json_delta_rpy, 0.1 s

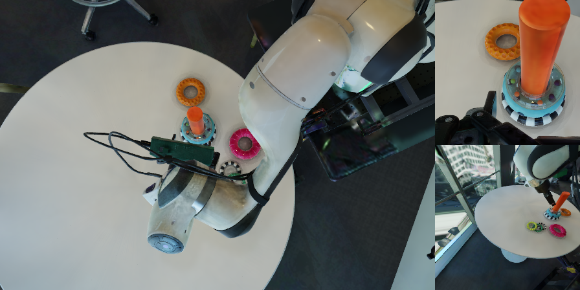R 544 26 137, -38 -63 -68, -82 57 -6, 88. Camera 568 238 1066, -8 -18 -98, -91 41 0

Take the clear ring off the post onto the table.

{"arm": {"position": {"x": -0.1, "y": 0.8, "z": -3.4}, "rotation": {"roll": -0.2, "pitch": 0.5, "yaw": 0.4}}}
